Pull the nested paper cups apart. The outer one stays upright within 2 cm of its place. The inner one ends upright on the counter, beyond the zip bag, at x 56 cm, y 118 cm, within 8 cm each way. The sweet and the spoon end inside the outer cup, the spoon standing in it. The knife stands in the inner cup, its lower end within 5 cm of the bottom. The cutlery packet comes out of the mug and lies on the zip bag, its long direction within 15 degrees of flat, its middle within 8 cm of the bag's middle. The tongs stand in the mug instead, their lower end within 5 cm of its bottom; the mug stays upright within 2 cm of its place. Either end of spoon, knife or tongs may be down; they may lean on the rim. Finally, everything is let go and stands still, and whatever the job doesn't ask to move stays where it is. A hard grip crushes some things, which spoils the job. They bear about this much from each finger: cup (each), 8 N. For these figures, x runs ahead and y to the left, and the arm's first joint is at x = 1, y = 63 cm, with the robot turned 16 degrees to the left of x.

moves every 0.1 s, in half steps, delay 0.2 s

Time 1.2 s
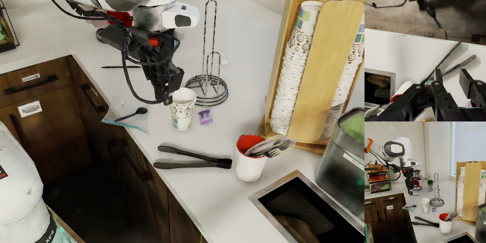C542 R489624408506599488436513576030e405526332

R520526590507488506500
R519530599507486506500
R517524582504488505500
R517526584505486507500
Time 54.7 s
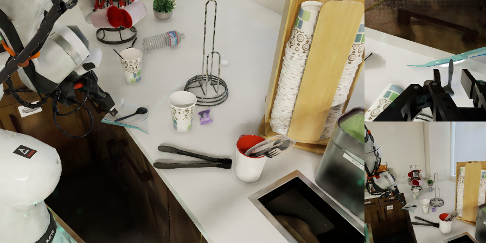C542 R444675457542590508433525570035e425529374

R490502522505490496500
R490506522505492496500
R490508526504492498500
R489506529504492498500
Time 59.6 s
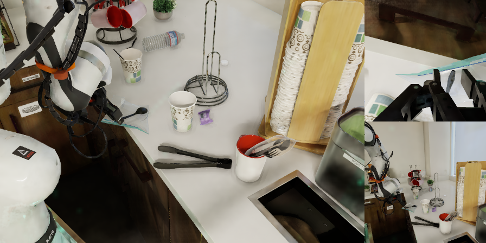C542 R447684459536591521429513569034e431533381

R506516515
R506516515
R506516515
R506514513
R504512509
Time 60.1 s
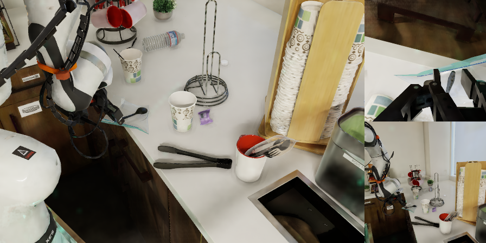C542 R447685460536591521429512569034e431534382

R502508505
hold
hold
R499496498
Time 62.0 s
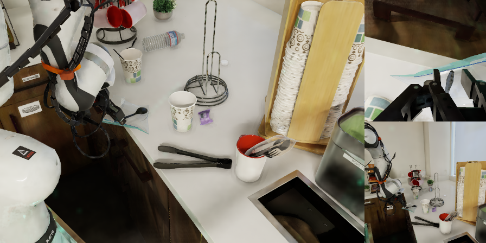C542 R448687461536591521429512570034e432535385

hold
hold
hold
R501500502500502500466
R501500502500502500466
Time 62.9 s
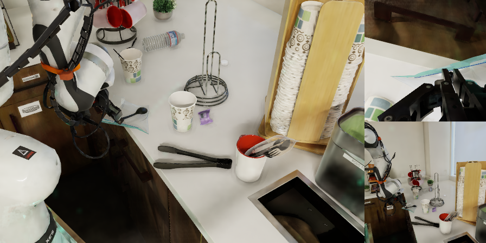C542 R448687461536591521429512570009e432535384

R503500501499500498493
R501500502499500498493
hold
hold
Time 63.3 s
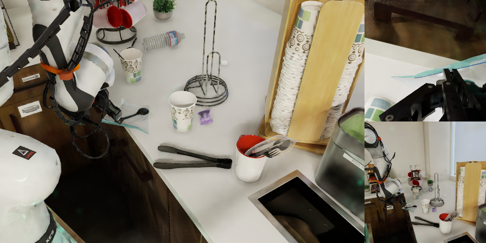C542 R448687461536591521430512570007e432535384

hold
hold
hold
hold
R500492500
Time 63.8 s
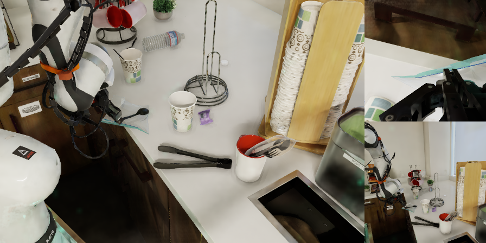C542 R448687461536591520430512570007e432535384

R497484499
R496462495497496503493
R496442491492494506493
R504418485485490511493
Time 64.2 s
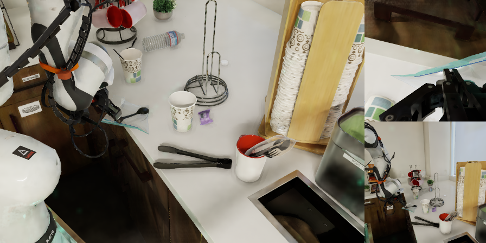C542 R448686462536591520430512571007e432534383

R509418481485488511493
R519406474481486513493
R518420472484488509493
R528410470480486513493
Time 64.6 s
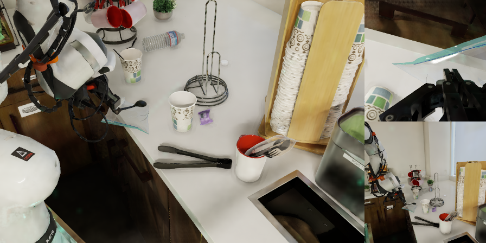C542 R447676462531594515428513568007e429531376

R524426474483486512493
R534406474478482519493
R551390473470480522493
R566372477466478526493
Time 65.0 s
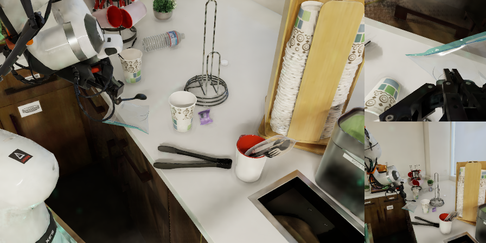C542 R449665459523597507424514563007e425526366

R585368484465476529493
R597376488464476531493
R610394491462478532493
R618410494460478533493
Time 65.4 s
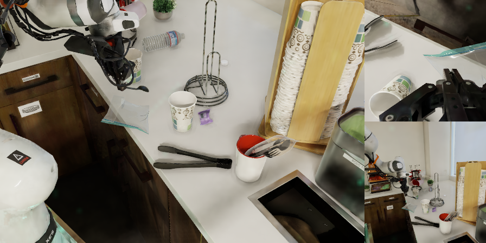C542 R456647454511599490416514553007e424525359

R618436500464480531493
R615458508466482528493
R594484515475488522493
R592496514476490519493
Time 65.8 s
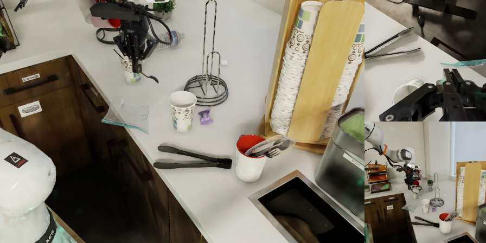C542 R470630449498596472409510541007e428526363

R593500512477490517493
R579502511481492513493
R585506510482494510493
R586512508484494507493
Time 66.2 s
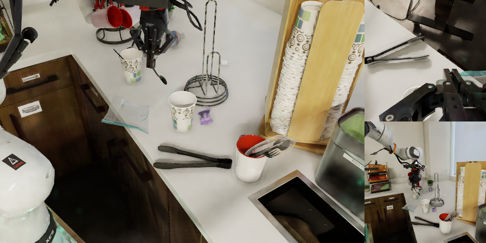C542 R479627448490591460406504535007e435530372

R579512507486494504493
R577520506486494504493
R570524506488494503493
R566526506490496502493
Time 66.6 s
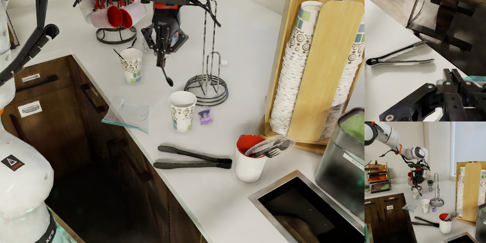C542 R485626448486588454405501531007e441534379

R557522506491496500493
R554522504493498499493
R550522504493496499493
R550524504493496499493
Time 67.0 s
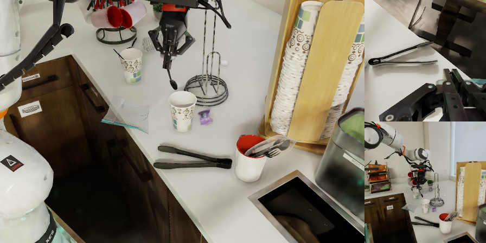C542 R489628449484585450404499529007e444537383

R549522502493498499493
R547524503495498498493
R545526502
R544522500
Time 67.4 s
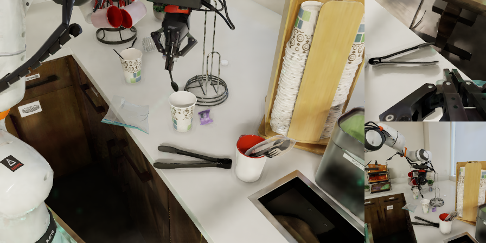C542 R490630449483584448404498528007e446539386

R541518499498500495493
R541516499498500495493
R541514499498500495493
R541514499498500495493
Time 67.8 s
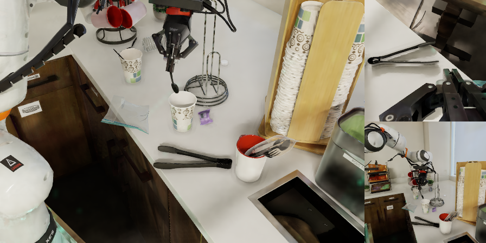C542 R490631450482583448404497528007e447541387

R540514498498500495493
R535514500
R524512500
R512506503
R502502505
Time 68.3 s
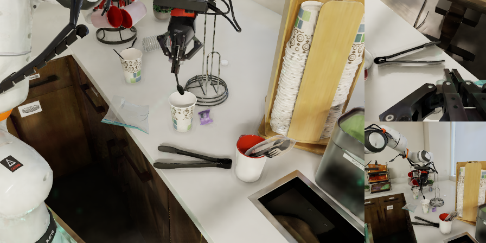C542 R494632449484583447404499528007e448542388

R497498503
R496496502
R496496500
R496498500
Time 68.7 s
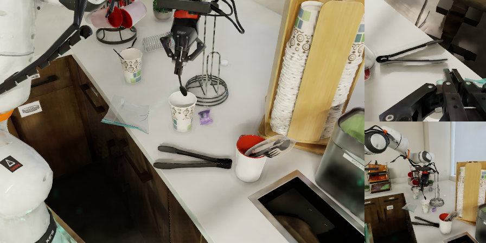C542 R496633450484583447404500528007e449543389

R495498498
R495498498
R497498497
R498498496
R498498496
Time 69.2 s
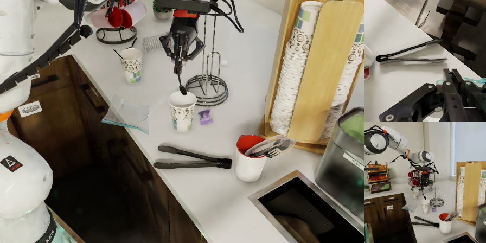C542 R496633450484583447404500528007e449543389

R498498496
R498498496
R498500496
R498500496
R498502496
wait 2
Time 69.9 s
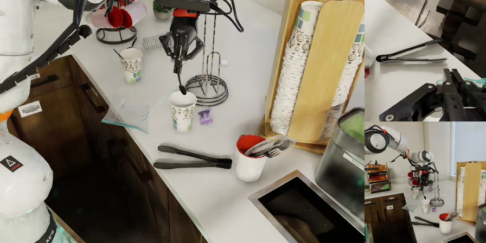C542 R495632450484583447404500528007e448543388

hold
hold
hold
hold
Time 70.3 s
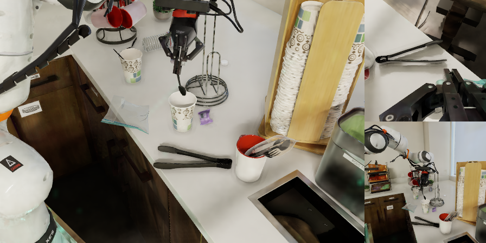C542 R495633450484583447404500528007e448542388

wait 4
R500516500
R501530502
R502550504
R502564505
R503574507
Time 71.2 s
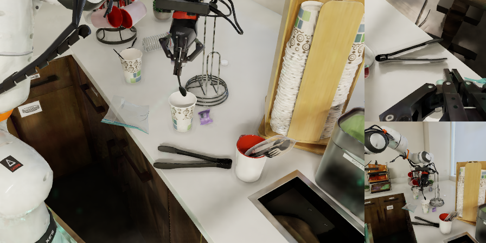C542 R495635450485583447404500527007e448542388

R505580511
R505582511
R506580513
R505560511
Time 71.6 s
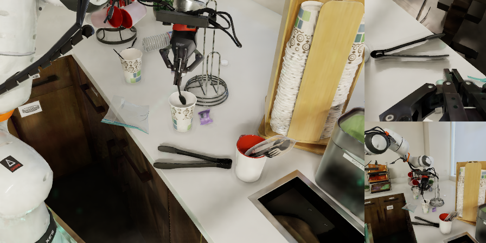C542 R495644450485584447404499527007e449544390

R505554511
R505548511
R505538511
R504538509
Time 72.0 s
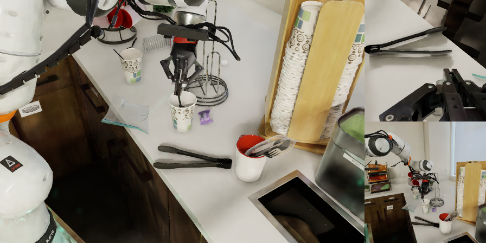C542 R496652450485583447404499527007e451547392

R504536509
R504534509
R504528509
R504526509
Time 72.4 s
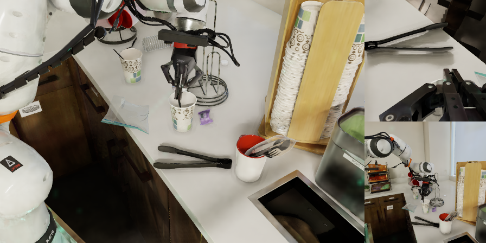C542 R496656451485584447404499527007e452548393

R504526509
R504526509
R503526507
R503526507
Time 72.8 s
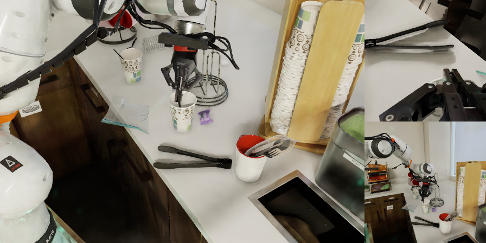C542 R496659451485584447404499527007e452549394

R503522507
R503516507
R503514507
R503512507
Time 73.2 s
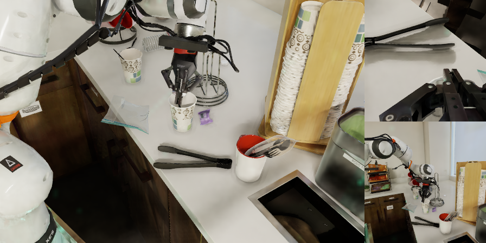C542 R496661451485584447404499527007e453550395

R503510507
R503508507
R504504509
R503500507
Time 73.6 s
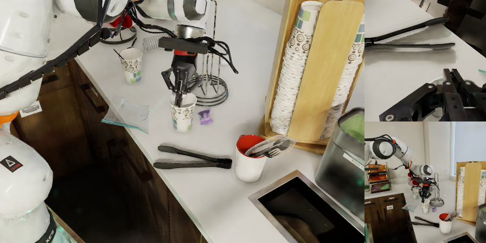C542 R496662451484583447404500528007e453551395

R502498504
R500496500
R498496496
R498496496
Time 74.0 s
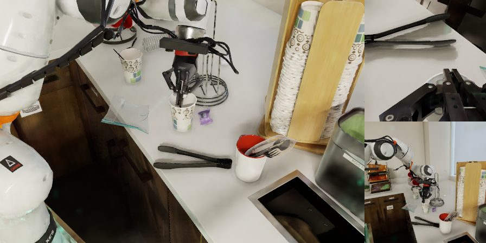C542 R496663453485584447404500528007e454552396

R498496495
R498496495
R498496495
R498496496
hold
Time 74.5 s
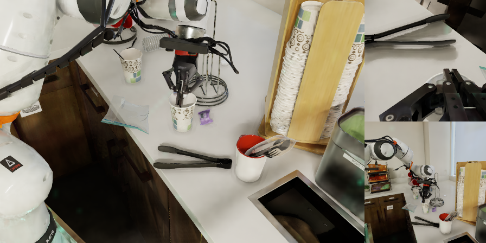C542 R496663452485583447404500528007e454552396

hold
hold
R500498500500500500519
R500498500500500500519
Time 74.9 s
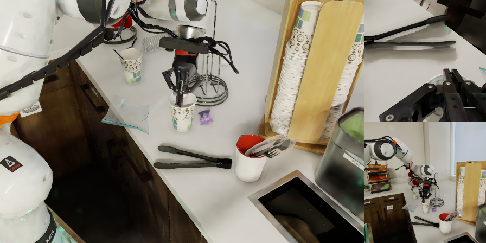C542 R496662452484583447404500528007e454552396

R500498500500500500519
R500498500500500500509
R501492502
R501486506
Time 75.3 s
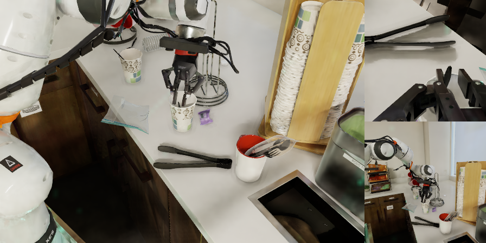C542 R496662452484583447404500528026e454552396

R504468514504506498500
R505454522507514495500
R512440527514526492500
R516430530520536491500
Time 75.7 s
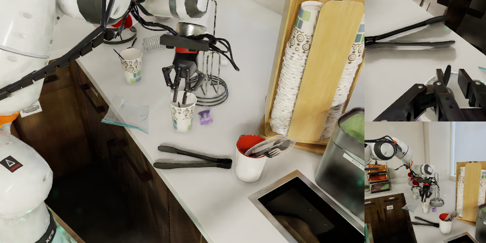C542 R497660453484583447404501529027e454551396

R528438529524542490500
R542452530526546489500
R552480529526548489500
R556504532527548488500
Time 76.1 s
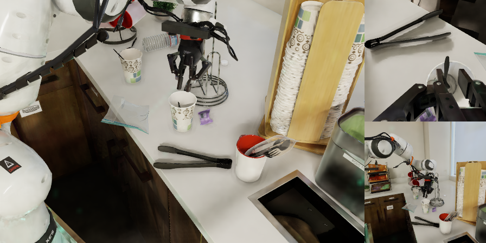C542 R501651457482588456410503543027e454549393

R554526533526546489500
R550540535526546489500
R542552532526546489500
R537562530525548487500
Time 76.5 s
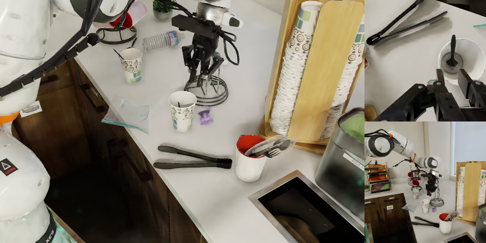C542 R510649461480593471422503563027e456547390

R531570526525548487500
R525572522525548487500
R519572518525544487500
R515568513523542488500
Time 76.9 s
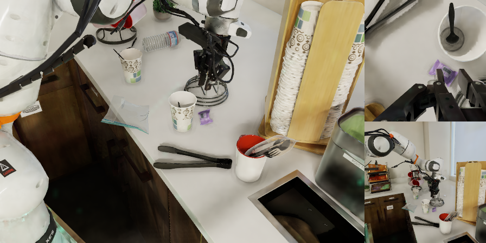C542 R516657466481597486438499578027e457547388

R508562509521538489500
R505556507519536489500
R503550503516532491500
R502544499515528494500
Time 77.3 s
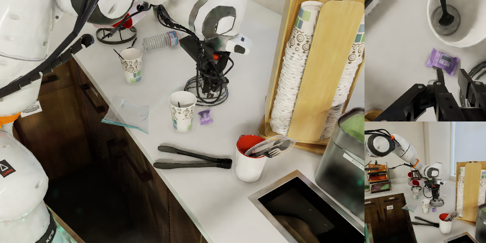C542 R519666469486599499454494588027e458547388

R501530497511520495500
R501526497511516495500
R504524498508516494500
R504522498508514494500
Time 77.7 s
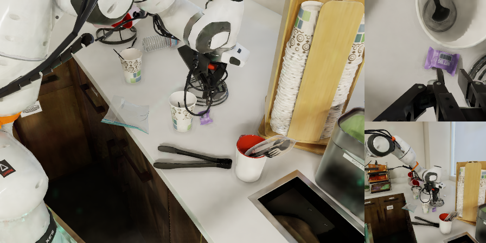C542 R519672470488599506464490593027e458547388

R501522497507512495500
R500524500507512497500
R500522500507510497500
R501522502505508498500
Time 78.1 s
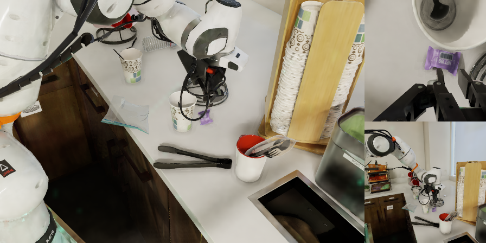C542 R519675470490599509468488594027e458547388

R501522502505508496500
R501518502505508496500
R499514503505506496500
R498512501504506498500
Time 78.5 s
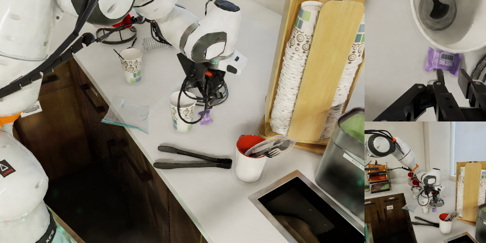C542 R519677470491599510470487595027e458548388

R500510500
R500508500
R502508499
R502508499
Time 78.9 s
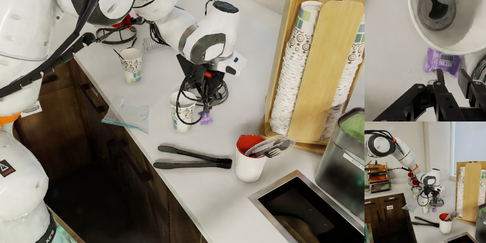C542 R519677470492599511471487595027e458548389

R502506499
R502504499
hold
hold
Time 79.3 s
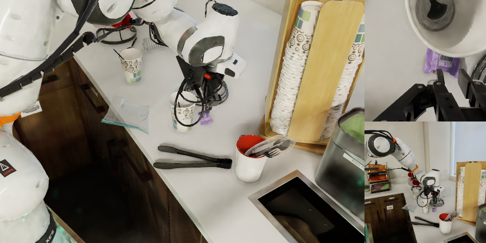C542 R519678470492599512473486595027e458548389

hold
hold
hold
R501508502502496499540
